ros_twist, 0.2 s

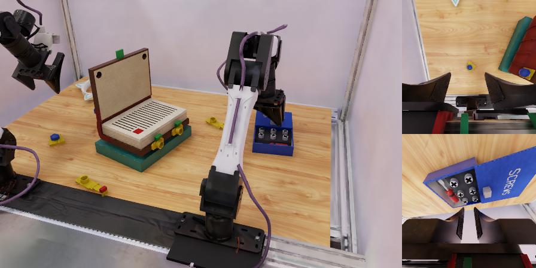R 448 -375 82, 5 -12 -99, 99 -14 7, 25. L 257 327 186, 58 -1 -82, -1 -100 0, 89. Camera -556 -440 623, 81 26 -52, 30 -95 0

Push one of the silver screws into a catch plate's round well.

right_twist: {linear: {x: -0.001, y: 0.000, z: -0.003}, angular: {x: 0.00, y: 0.00, z: 0.00}}
right_gripper: {position: 0.025}
left_twist: {linear: {x: 0.000, y: 0.000, z: 0.000}, angular: {x: 0.00, y: 0.00, z: 0.00}}
left_gripper: {position: 0.090}
